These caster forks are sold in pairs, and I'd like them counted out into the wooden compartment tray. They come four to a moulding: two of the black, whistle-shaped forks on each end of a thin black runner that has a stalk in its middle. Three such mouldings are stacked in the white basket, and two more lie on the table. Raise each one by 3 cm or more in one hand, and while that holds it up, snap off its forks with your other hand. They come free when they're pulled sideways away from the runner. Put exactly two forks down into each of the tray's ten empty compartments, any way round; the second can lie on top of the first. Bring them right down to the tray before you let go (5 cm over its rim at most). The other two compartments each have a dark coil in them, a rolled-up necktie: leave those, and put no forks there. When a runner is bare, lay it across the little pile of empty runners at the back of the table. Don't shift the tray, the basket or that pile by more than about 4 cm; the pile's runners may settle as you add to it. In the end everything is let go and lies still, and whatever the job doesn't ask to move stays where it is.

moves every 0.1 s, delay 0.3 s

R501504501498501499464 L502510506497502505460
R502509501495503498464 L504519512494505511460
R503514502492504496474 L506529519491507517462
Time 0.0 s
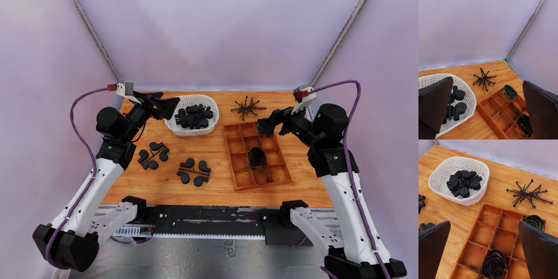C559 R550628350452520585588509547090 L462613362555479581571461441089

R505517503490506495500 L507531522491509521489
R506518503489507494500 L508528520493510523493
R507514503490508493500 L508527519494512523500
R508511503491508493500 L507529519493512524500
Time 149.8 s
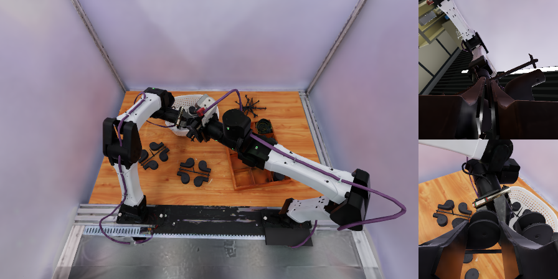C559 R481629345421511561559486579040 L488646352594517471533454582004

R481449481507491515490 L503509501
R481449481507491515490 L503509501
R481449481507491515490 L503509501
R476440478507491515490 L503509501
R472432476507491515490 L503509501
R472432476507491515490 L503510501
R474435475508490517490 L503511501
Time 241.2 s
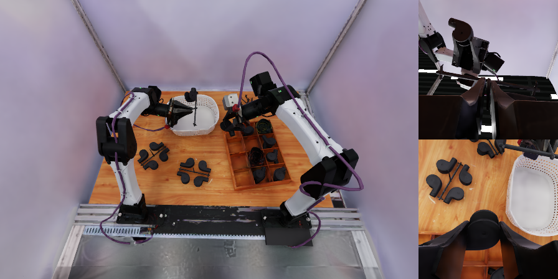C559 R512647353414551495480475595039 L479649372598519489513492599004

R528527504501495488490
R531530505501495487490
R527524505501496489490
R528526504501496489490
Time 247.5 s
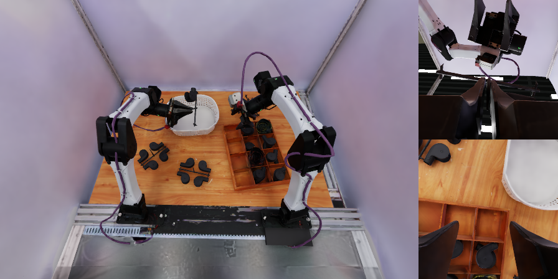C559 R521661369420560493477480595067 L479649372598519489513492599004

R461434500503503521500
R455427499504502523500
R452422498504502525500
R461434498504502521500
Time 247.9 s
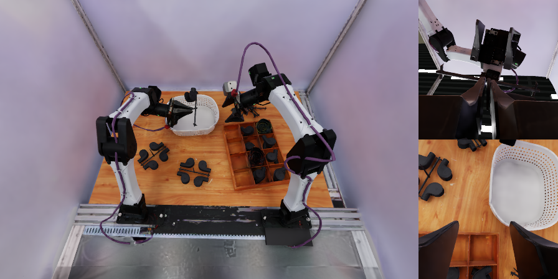C559 R510649371411546498486479597067 L479649372598519489513492599004

R455433497504502522500
R451432498503502524500
R455441499504502521500
R463451498504501517500
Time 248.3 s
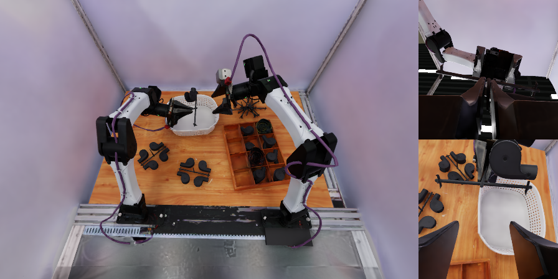C559 R498637373405532503495476597067 L479649372598519489513492599004

R475462500505501512500
R483472501504502509500
R485479502503502507500
R484484501503502506500
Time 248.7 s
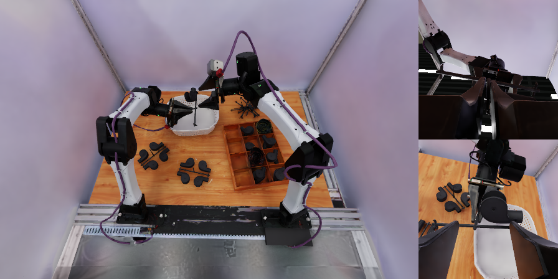C559 R486627373401517503499475597067 L479649372598519489513492599004

R483487500502501505500
R483490501502501504500
R486492502501501504500
R489493502501501503500
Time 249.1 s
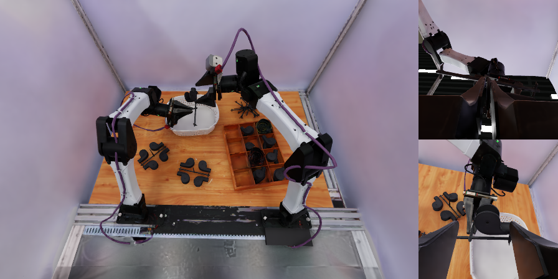C559 R484623374401512505502474596067 L479649372598519489513492599004

R491492502502501503500
R492492501502501503500
R493492500502500503500
R493492500502500502500
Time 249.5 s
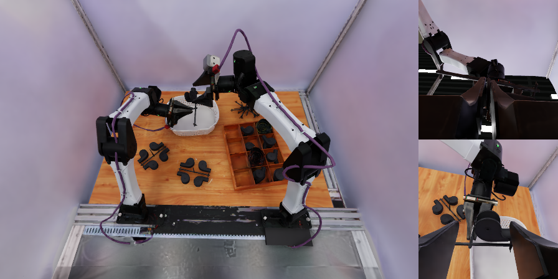C559 R482622374401511505502474597067 L479649372598519489513492599004

R493494500
R495496500
R498495501
R500493501
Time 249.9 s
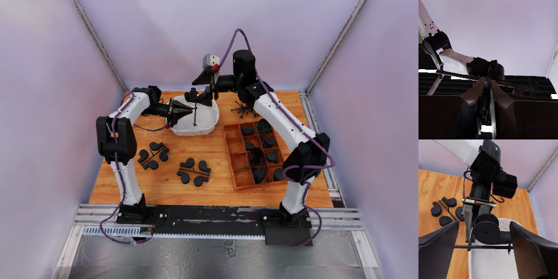C559 R481622374401509505503473596067 L479649372598519489513492599004

R501492501
R501494500
R501497500
hold
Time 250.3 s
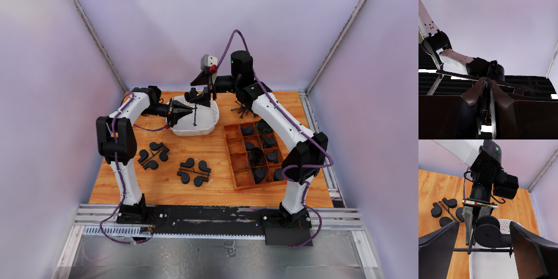C559 R479622374401509505503474596067 L479649372598519489513492599004

hold
R499507503
R498513505500501499500
R497517506
R496521507499502498500
R496524507498502498500
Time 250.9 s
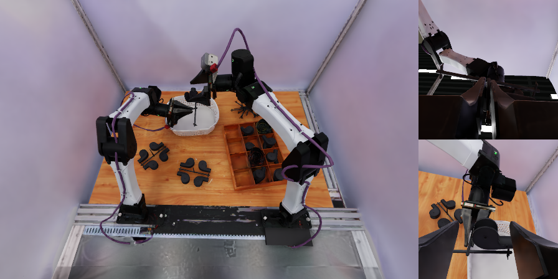C559 R479620374400508506503472596067 L479649372598519489513492599004

R495525507498501498500
R495524505498501498500
R495522504
R496521501
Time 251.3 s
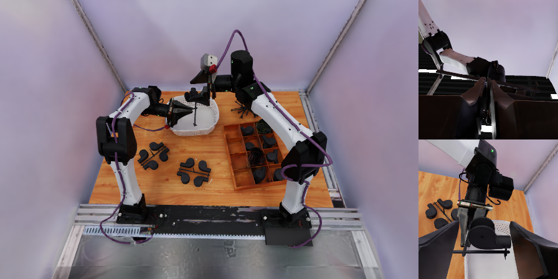C559 R479622376401508507505471596067 L479649372598519489513492599004

R496519499
R496517499
R497514498
R498511499
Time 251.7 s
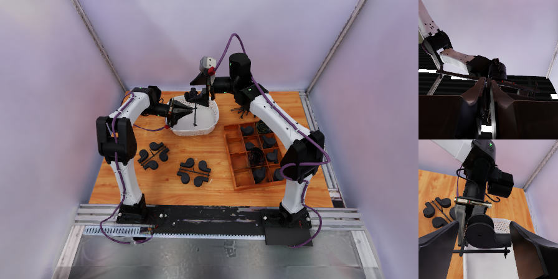C559 R478625377401509508505472596067 L479649372598519489513492599004

R498512499
R498512499
R498512499
R499511498
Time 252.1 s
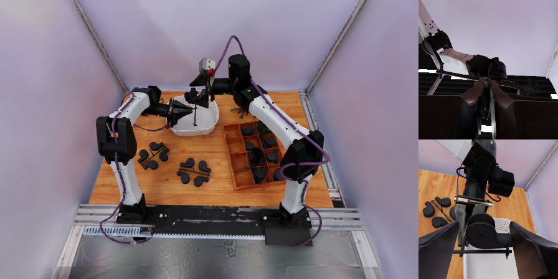C559 R478626377401509508506472596067 L479649372598519489513492599004

R499507499
R500504499
hold
hold
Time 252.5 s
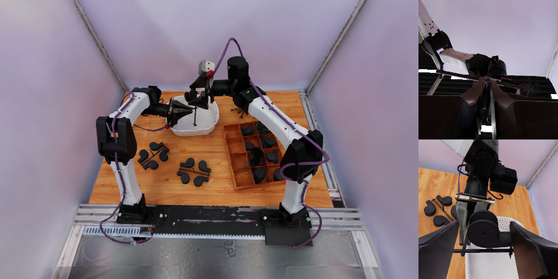C559 R478629377401510508505473596067 L479649372598519489513492599004

hold
R500498500
hold
R500498500500500499460
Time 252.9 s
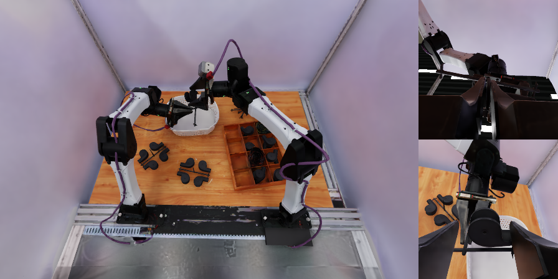C559 R477630377401510508505474596067 L479649372598519489513492599004

R500498500500500499460
R500498500500500499460
R500498499499500499460
R500498499499500500460
R500498499499500500460
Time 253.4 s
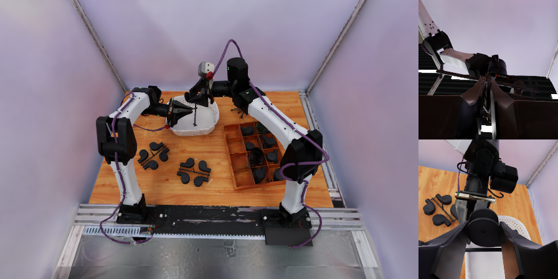C559 R478630377401510508505473596040 L479649372598519489513492599004

hold
hold
R494484502
R489470505
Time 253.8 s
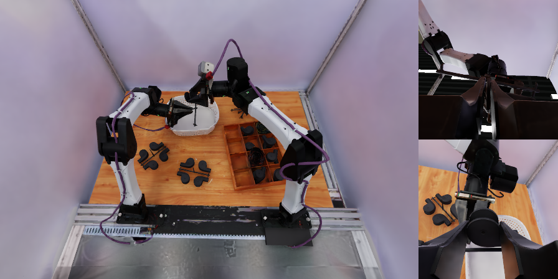C559 R478629377401511509505473596040 L479649372598519489513492599004

R481452507
R477438508 L501506499501500504497
R483447505505500503490 L504512497501501507497
R491457501509501504490 L508519494501502510496
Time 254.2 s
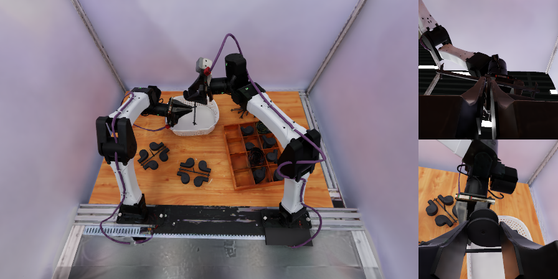C559 R476627378401513508504477597040 L478646372598514490512492599004

R501474499509502503490 L509520492501502510496
R504491500503501501490 L503513496500501506496
R505494500 L496506500500499503497
R504494500 L495498502
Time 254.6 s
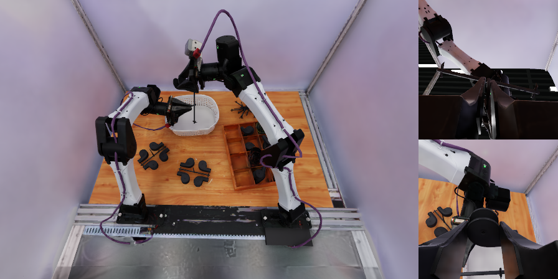C559 R469614380401511507504476597040 L479646372598515489512492599004

R503494500 L495495503
R502494499 L495495503
R502494499 L496494502
R502494498 L498495501
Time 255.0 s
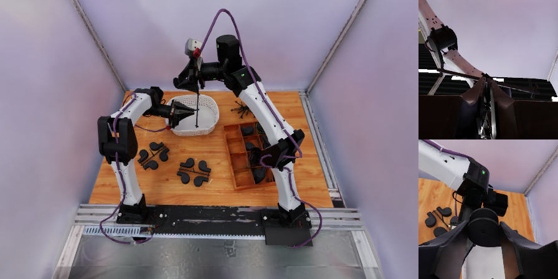C559 R469614380401512507504475597040 L480650371597520487514493599004

R502494498 L500495500
R501495498 L501495499
R501493498 L501495499
R501493498 L501495500
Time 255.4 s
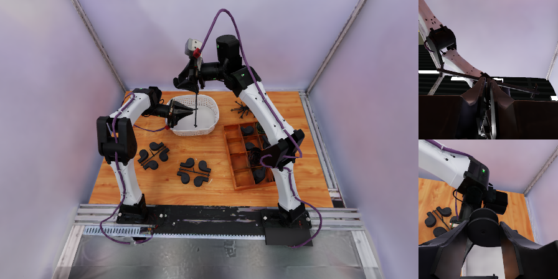C559 R469614380401512507504475597040 L479650372597520489513492599004

R501494499 L501495500
R501496499 L501495500
L501495500
L501496499
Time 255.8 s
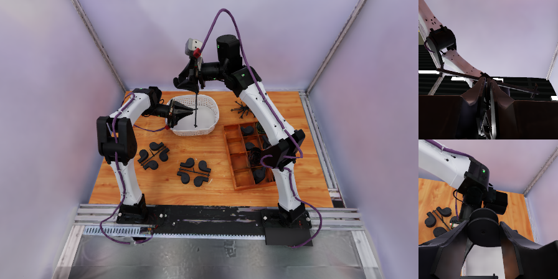C559 R470613379401511507504474597040 L479650372597520489513492599004

R500503501 L501497499
R499503501 L501498499
R500503501 L501498499
hold
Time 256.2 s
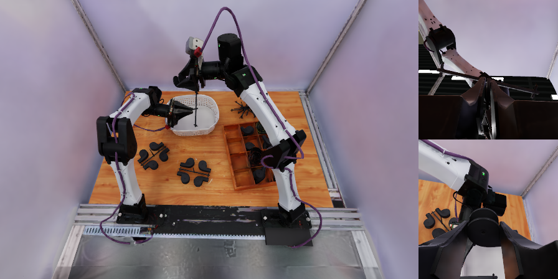C559 R470612379401510507504473596040 L479649372598519489513492599004

hold
hold
R500502501
R500502501
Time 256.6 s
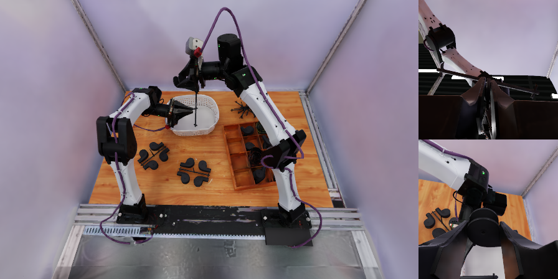C559 R470612379401510507504473596040 L479649372598518489513492599004

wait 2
R513495498
R526489495
R528488495
R537492491499501496490
R539500487498501493490
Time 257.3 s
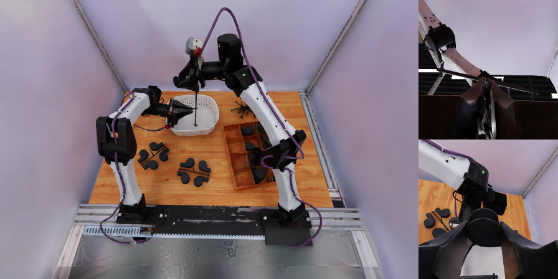C559 R470612379401511507504474596040 L479648372598518489513492599004

R541514484496500490490
R541528485493501487490
R539536486492501486490
R537541486492501485490
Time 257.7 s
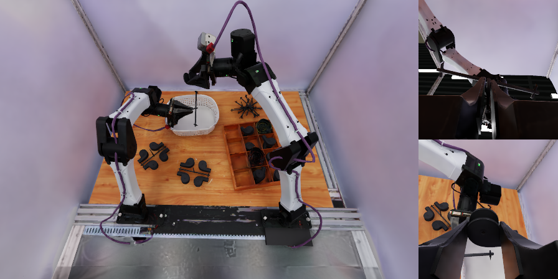C559 R481609379402513511507472596040 L479648372598518489513492599004

R525533489493500488490
R525534490493501488490
R527535490494502487490
R533541489493503485490
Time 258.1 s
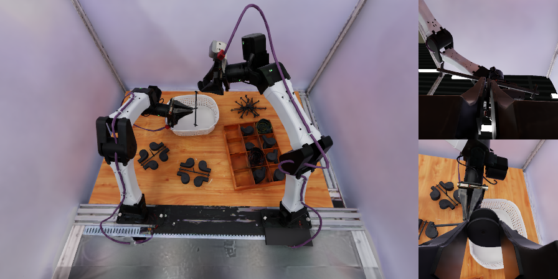C559 R493616376404526513507476597040 L479648372598518489513492599004

R527530491494503488490
R527530491494503488490
R527534490494503487490
R531542488492503485490
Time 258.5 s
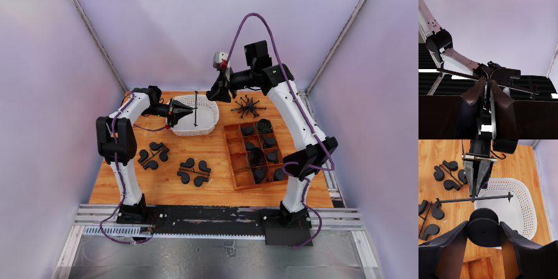C559 R500626374408537513506480598040 L479648372598518489513492599004

R525532491494503488490
R525532491494503487490
R526534490494503487490
R531540488493504485490
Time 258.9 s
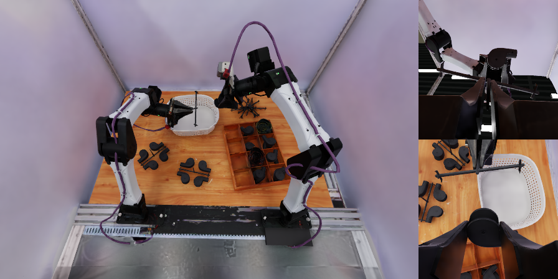C559 R507634372414548515507483598040 L479648372598518489513492599004

R526531490493503488490
R526531491494503488490
R526533491494503487490
R531542488492504485490
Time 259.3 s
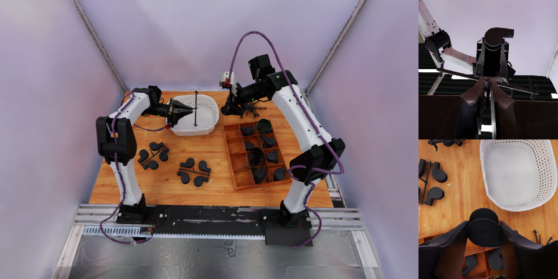C559 R514644370421559515509487599040 L479648372598518489513492599004

R525532490493503488490
R526532491493503488490
R526532490494503488490
R530540488492504486490
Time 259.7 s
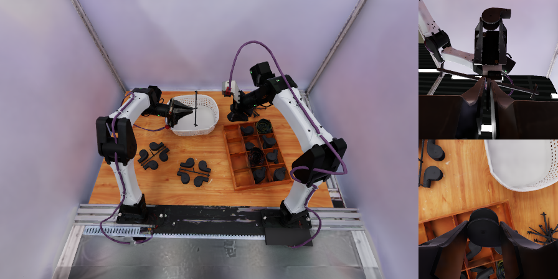C559 R521653368429569515511490599040 L479648372598518489513492599004

R524531490493503489490
R524530492495503489490
R525532492495503488490
R529541490493504486490
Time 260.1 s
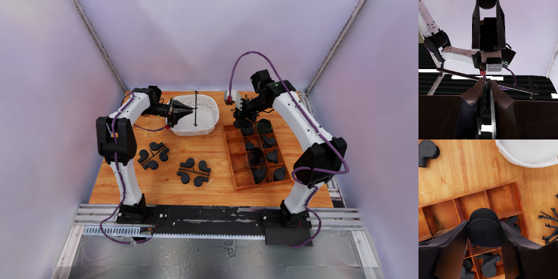C559 R528663366438577513513493599040 L479648372598518489513492599004

R523530494495503489490
R522530496496503490490
R522533497497503490490
R524540494495503489490
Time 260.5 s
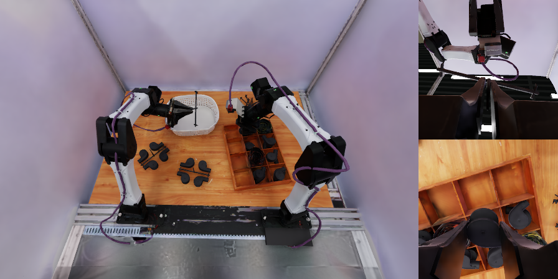C559 R534672363448585510515497599040 L479648372598518489513492599004

R521533495496503490490
R516527498497502493490
R511525500498501495490
R509527498497501496490
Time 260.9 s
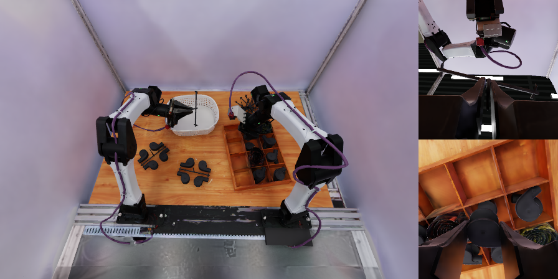C559 R540681362457590509517499598040 L479648372598518489513492599004

R508527497497501497490
R507524497497501497490
R506522498497501498490
R505519498496501498490
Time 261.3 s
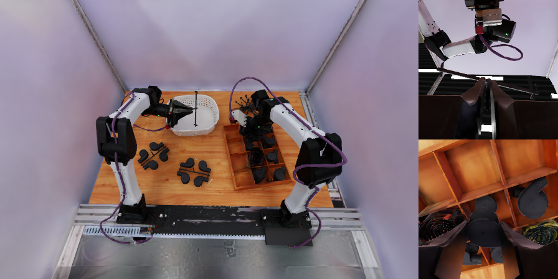C559 R543687362461592510518497598040 L479648372598518489513492599004

R505519497496501498490
R506520496495501498490
R506523495494501498490
R505520495494501498490
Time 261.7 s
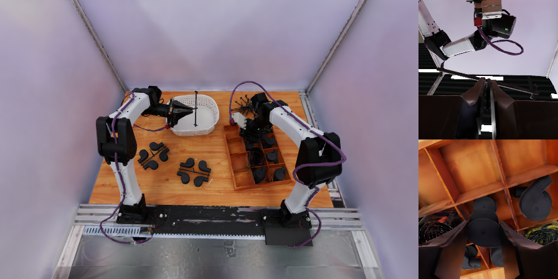C559 R544690362462592511519496598040 L479648372598518489513492599004

R504518495494500498490
R504517494494500498490
R504517493494500498490
R503518493494500498490
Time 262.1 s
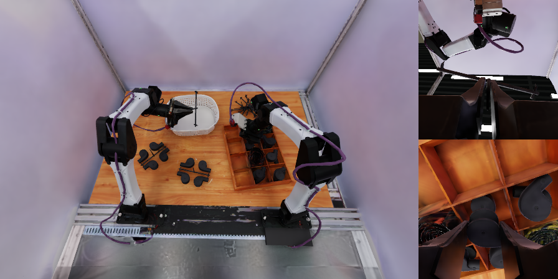C559 R545691362463592512519495598040 L479648372598518489513492599004

R503517493493500498490
R503515494494500499490
R502510495496500499490
R502503496
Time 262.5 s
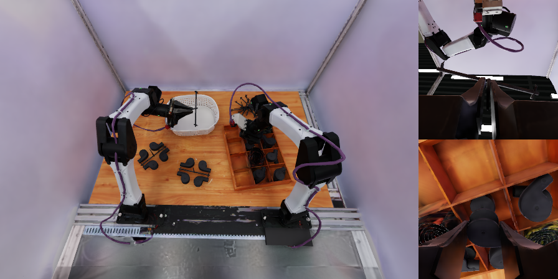C559 R545693362464593511519496598040 L479648372598518489513492599004

R500499498
R500498498
R500498499
R500498498
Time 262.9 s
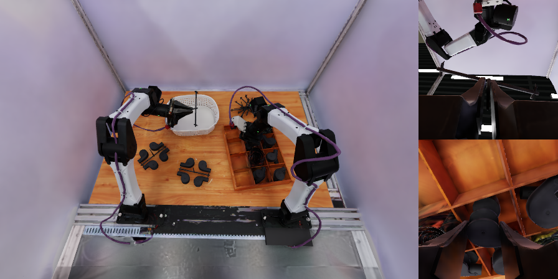C559 R546696361465593507519499598040 L479648372598518489513492599004

R500498498
R500498499
R500498499
R500498499
hold
R500498500
R500498501
R500498501
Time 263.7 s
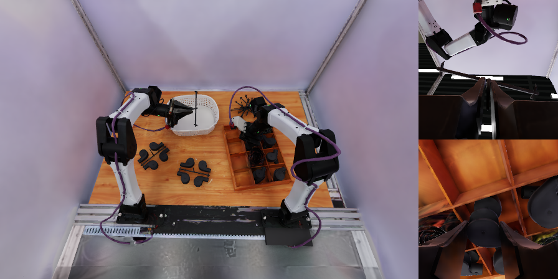C559 R546696361465593507519500598040 L479648372598518489513492599004

R499498501
R500498501
R500498501
hold
R500500502
R500501504
R500505504
R500508504
R499508504500500501514
R499508503500500501510
R499508503500500501510
R499508503
R498508503
R498508503
R498494502 L501504503505501504497
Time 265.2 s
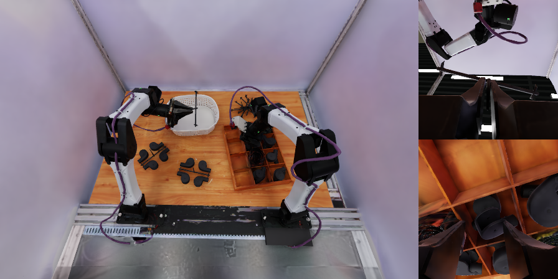C559 R546696361465593507519500598051 L479648372598518489513492599004

R498480501 L503508505509503509497
R491467501501496499500 L504512508514504513497
R484455503504493498500 L505515510517506516497
R483460501504492498500 L505518507514505515497
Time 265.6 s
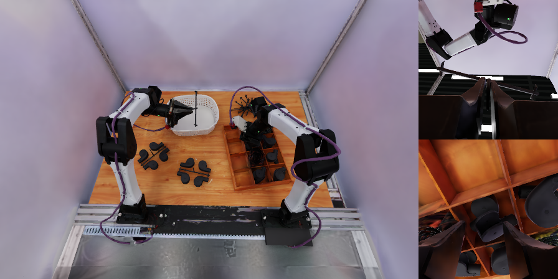C559 R546696361465593508519499598051 L479649372598519489513491599004

R477463497505488496500 L505522507514506517497
R474464496507485494500 L505524508516506519497
R470462499510482493500 L506524511519507521497
R468462501512481493500 L506526512521507522497
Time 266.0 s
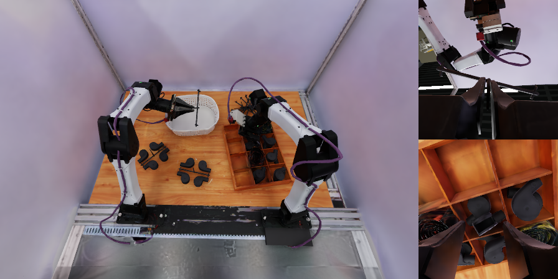C559 R543687364464593510515495599051 L480650374594531489518478596004

R469466502512481493500 L505527511521508523497
R471470503511481492500 L504528512521507523497
R471473504511481492500 L503528514521507523497
R470476505511481491500 L502529514521507523497
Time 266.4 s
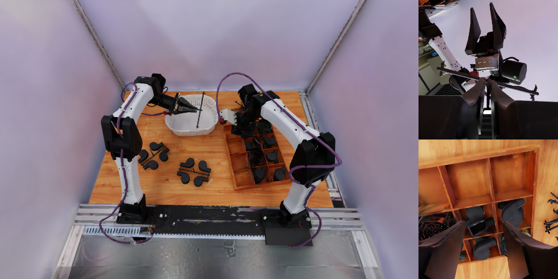C559 R532677365465593512497486599051 L482653377588547491528465589004

R470480504511481491500 L501528516522507523497
R470480504511481491500 L501528517523507524497
R470479505512481491500 L501527518523507523497
R470478506512481491500 L501525521524507522497
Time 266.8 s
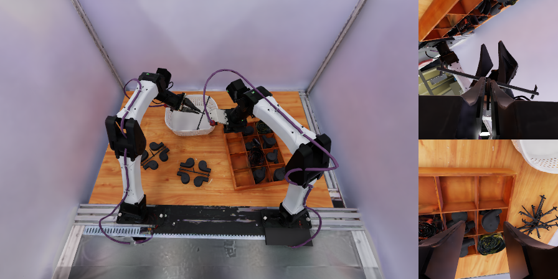C559 R522669366466592517478474594051 L485658378577564495542456580004

R470479506512481491500 L500523522523506520497
R470480506512481491500 L499521524523506519497
R470481507512481491500 L498516522518504514497
R470482509513481491500 L497511520514502510497
